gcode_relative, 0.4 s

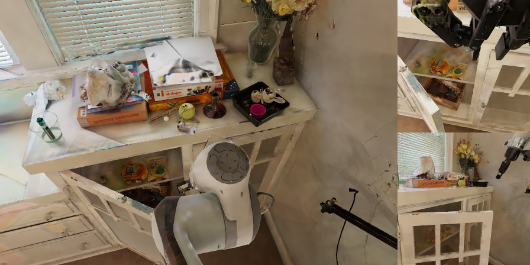R 453 -168 94, 41 -6 -91, -7 -100 4, 31. Camera 148 -3 747, 55 -30 -78, -48 -88 0

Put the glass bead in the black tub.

G91 G1 X46.2 Y-4.8 Z4.6 A-0.4 B-4.5 C-1.6 S30.8
